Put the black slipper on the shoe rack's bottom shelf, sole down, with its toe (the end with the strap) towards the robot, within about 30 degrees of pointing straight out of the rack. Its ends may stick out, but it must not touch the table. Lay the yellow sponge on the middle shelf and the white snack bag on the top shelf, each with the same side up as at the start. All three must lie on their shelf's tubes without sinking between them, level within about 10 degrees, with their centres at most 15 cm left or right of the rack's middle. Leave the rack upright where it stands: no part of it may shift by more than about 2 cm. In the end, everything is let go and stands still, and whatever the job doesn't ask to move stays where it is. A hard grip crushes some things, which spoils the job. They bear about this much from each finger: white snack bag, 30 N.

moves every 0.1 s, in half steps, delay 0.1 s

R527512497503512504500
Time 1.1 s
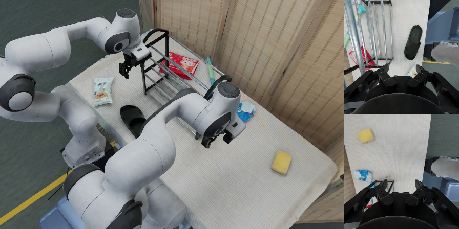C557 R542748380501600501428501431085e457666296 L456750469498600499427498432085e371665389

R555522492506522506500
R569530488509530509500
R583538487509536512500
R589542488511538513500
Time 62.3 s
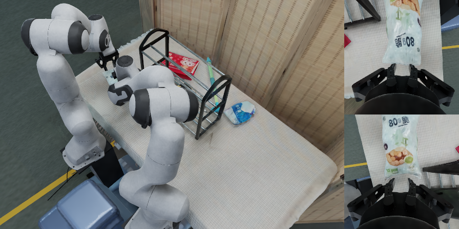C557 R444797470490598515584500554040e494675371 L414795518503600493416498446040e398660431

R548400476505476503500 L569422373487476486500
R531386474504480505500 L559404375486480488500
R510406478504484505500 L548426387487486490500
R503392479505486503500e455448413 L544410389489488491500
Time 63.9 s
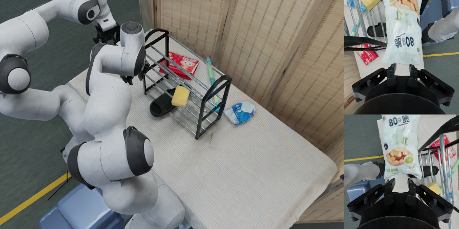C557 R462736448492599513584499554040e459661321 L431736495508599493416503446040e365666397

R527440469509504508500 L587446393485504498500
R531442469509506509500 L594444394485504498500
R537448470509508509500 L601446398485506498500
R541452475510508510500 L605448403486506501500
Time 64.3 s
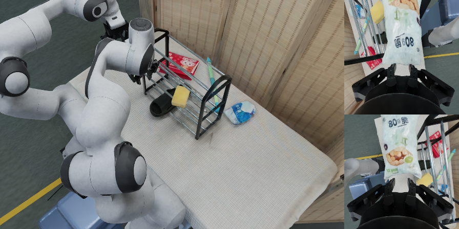C557 R471728441494599514586498551040e456662314 L442729490508599493414504449040e365665398

R536460481510506510500 L601456410485508503500
R536470488509506509500e499502481 L603466415485508503500
R538478494509506509500e504500489 L602472420484508505500
R536484497507506508500 L599476422484506505500
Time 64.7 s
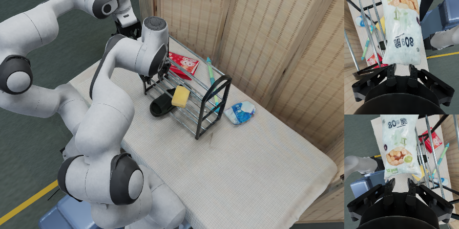C557 R483721435494599515589499546040e455663310 L455723485509599493411504454040e369663401

R541494505508504507500 L602484429484506505500
R545502509506504506500 L604488432485506503500
R548506513506502506500 L605492435485504503500
R552516527506502506500 L607500448486502501500
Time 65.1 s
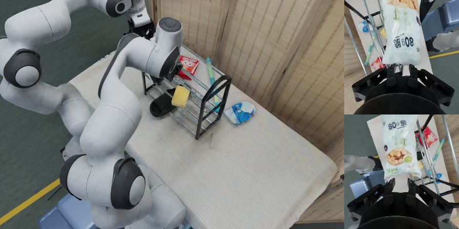C557 R495719432493598516591499541040e456663310 L470722483507599491409502459040e377660407

R554524539506500506500 L605508460488502500500
R550530551506500506500 L598512468490500501500
R528528552507498504500 L575506469490498501500
R519526556507496504500 L563504473490498501500
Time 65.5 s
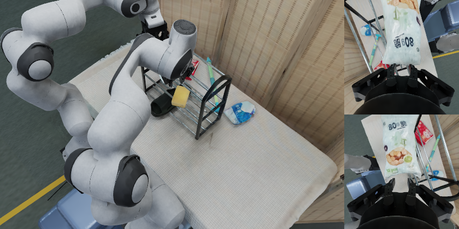C557 R506722432494598516592500538040e459662313 L482725484505599489408501461040e386658413

R509522558507496504500 L553502475491496500500
R503518559507494504500 L549500475492496498500
R500514557507494504500 L545498473492498498500
R496512555506494506500 L542498471492498498500
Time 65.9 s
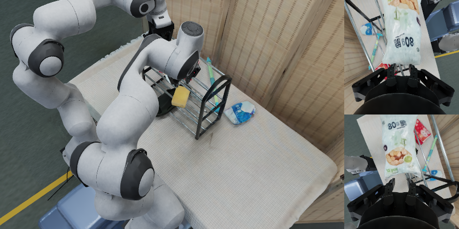C557 R511725435494598516593499538040e462660316 L487728487504599489408500461040e393657416

R493510553507494504500 L538496469491498495500
R491510552507494504500 L535494467491498495500
R489510551507494504500 L533494466491498495500
R487508552507494504500 L530494467490498497500
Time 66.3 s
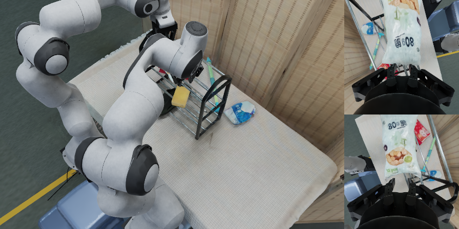C557 R513727437494598516593500538040e465659318 L490729489505599489408500461040e396657417

R485508551507494504500 L529494466492498498500
R483506548507494504500 L524492461492498498500
R480504544507494504500 L522490457492498498500
R477502542507494504500 L518488455490498497500
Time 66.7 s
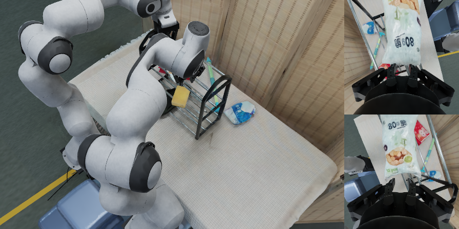C557 R515728438494598516593500538040e466659320 L492730490504599489408500461040e398658418

R475500541507494504500 L517486454491498495500
R475500541507494504500 L517486454491498495500
R473500540507494504500 L517486454493498496500
R474500538507494504500 L515486453492498498500
R474500538507494504500 L516486452492498498500
R474510538507494504500 L514496451492498498500
R472518537507494504500 L514504451492498498500
R472524537507494504500 L512510450492498498500
R471524536507496504500 L512508450492498498500
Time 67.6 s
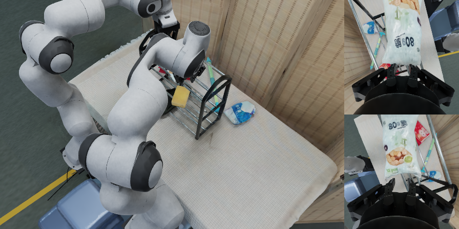C557 R515728438493598516593500538040e466659320 L492730490505599489408500461040e399658419

R471526534507496504500 L509510448490498497500
R470526533508496502500 L510510446491498495500
R470526533508496502500 L508510445491498495500
R468528532508496502500 L508512445491498495500
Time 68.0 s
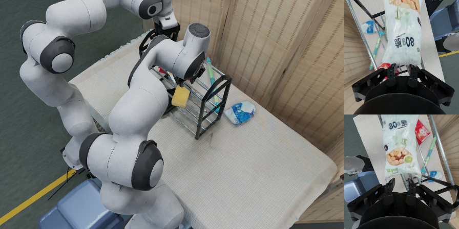C557 R515731439493599516592500538040e467659321 L493733491504599489408500461040e399658419

R469524531507496504500 L506508444491498495500
R471518532507496504500 L508502445491498495500
R471512532507496504500 L508496445491498495500
R471510534509496505500 L508492445491498495500
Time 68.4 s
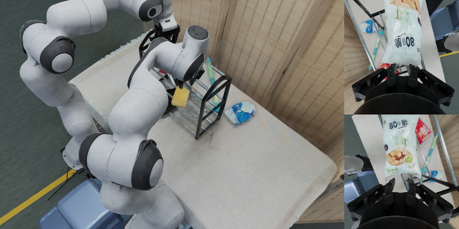C557 R515733438493599515592500538040e467659321 L492735490504599489408500461040e399658419

R471508534510496503500 L508492445491498495500
R471508534510496503500 L508492445491498495500
R471508534509496505500 L508492445490498497500
R471508534509496505500 L508492445490498497500
R470508533509496505500 L508492445490498497500
R476506526507496504500 L504494456492500498500
R483506518505496503500 L502494467495500497500
R488504509503498502500 L500496479
R495502502 L498498492498500499500
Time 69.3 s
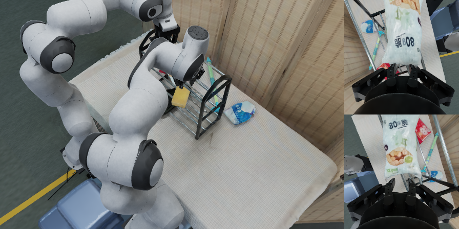C557 R515733439494599516592500538040e467659321 L492735491505599489408500461040e399658419

R499502493502498501500 L496498503
R506502485500500500500 L494500515500500500500
R506472481 L492470518
R508444477 L489438524
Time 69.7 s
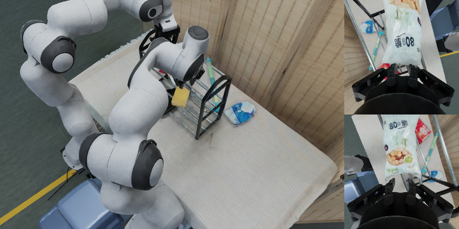C557 R515733438494599516593500538040e466659320 L493735491505599489408500461040e400658419

R507418472 L485412523
R504404468 L479396521
R501400466 L479390518
R501404466496496500500 L476392519
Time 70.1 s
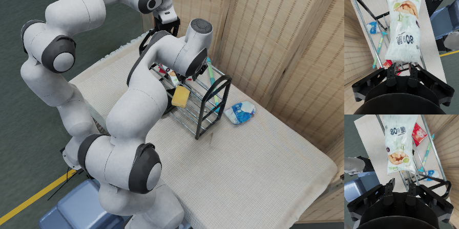C557 R517722437494598518593499537040e466659319 L493725494506599490408502462040e400658420

R498436471495496502500 L478422515
R497468477495496502500 L480454512
R496494482494496503500 L481482510499498506500
R494508483492496502500 L480496507497498505500
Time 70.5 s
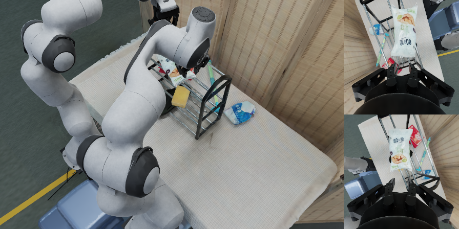C557 R517711436495598518593498537040e465659318 L493714495507599491408503462040e400658420

R494510483494496503500 L478498506497496505500
R494508485495496502500 L476494505497496505500
R497506489 L479490504
R497504494 L485490503
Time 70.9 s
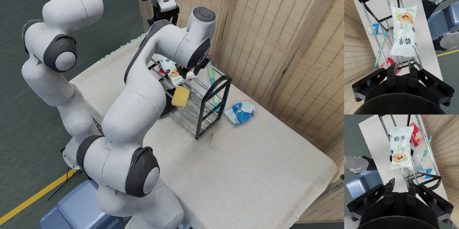C557 R517712434494598516593500537040e465659318 L491715496505599489408501461040e401658421

R496502495 L493494501
R497500498
R497498498
R497498498
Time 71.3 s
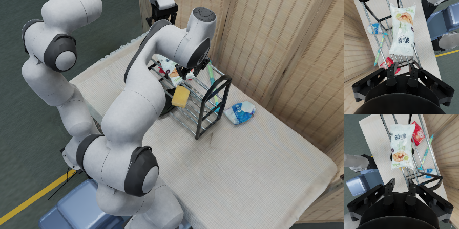C557 R517712434494599515592500538040e464659319 L490714496505599489408500460040e401658421

R497498498
hold
hold
hold
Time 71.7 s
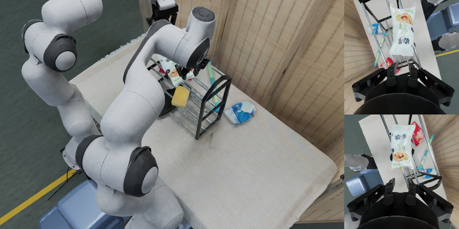C557 R517712433494599515592500539040e464660318 L491714496505599489408500461040e401658421

hold
hold
hold
hold
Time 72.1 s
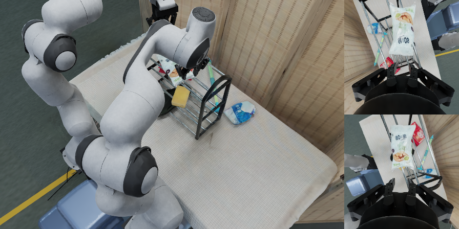C557 R517712433494599515592500538040e464660318 L490714496505599489408500461040e401658421

hold
hold
hold
hold
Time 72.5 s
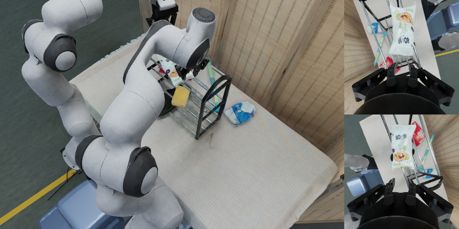C557 R517712433493599515592500538040e464660318 L490714496504599489408500460040e401658421

hold
hold
hold
hold
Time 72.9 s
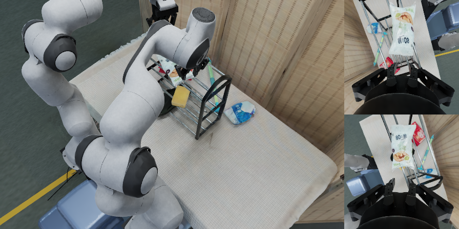C557 R517712433493599515592500538040e464660318 L490714496504599489408500460040e401658421

hold
hold
hold
hold
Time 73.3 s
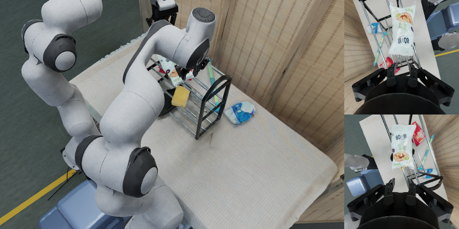C557 R517712433493599515592500538040e464660318 L490714496504599489408500460040e400658421

hold
hold
hold
hold
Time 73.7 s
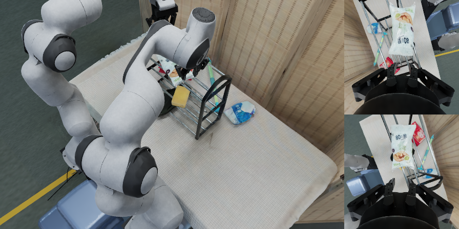C557 R517712433493599515592500538040e464660318 L490714496505599489408500460040e400658421

done
